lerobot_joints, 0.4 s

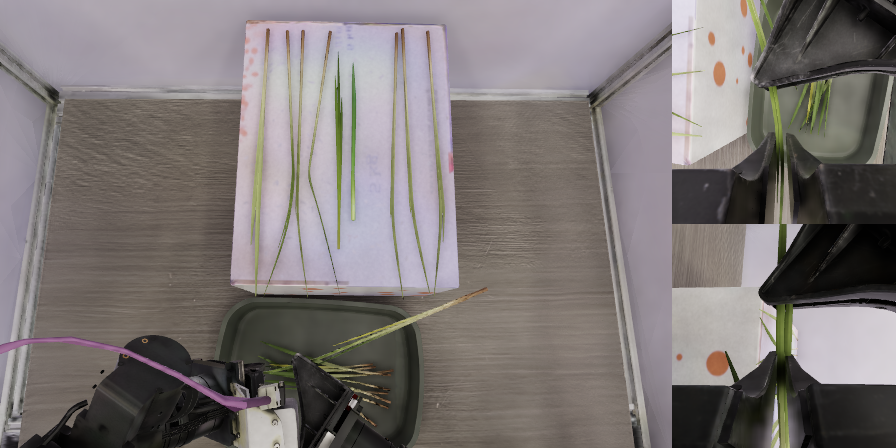R joints 61 68 45 15 5 -83, 237 32 282, 54 83 -15, 18 6 98, 6. L joints -33 79 91 -65 30 46, 231 80 285, 16 -69 -70, -99 -7 -15, 6. Camera 298 -5 851, 21 -2 -98, -1 -100 2
{"right_j1.pos": 61.1, "right_j2.pos": 68.3, "right_j3.pos": 44.6, "right_j4.pos": 15.2, "right_j5.pos": 5.0, "right_j6.pos": -82.8, "right_grip.pos": 7, "left_j1.pos": -33.1, "left_j2.pos": 78.9, "left_j3.pos": 90.8, "left_j4.pos": -65.5, "left_j5.pos": 29.6, "left_j6.pos": 46.2, "left_grip.pos": 6}

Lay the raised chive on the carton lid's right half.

{"right_j1.pos": 61.1, "right_j2.pos": 68.3, "right_j3.pos": 44.6, "right_j4.pos": 15.2, "right_j5.pos": 5.2, "right_j6.pos": -82.7, "right_grip.pos": 5, "left_j1.pos": -33.4, "left_j2.pos": 78.9, "left_j3.pos": 90.8, "left_j4.pos": -65.3, "left_j5.pos": 29.1, "left_j6.pos": 45.7, "left_grip.pos": 3}
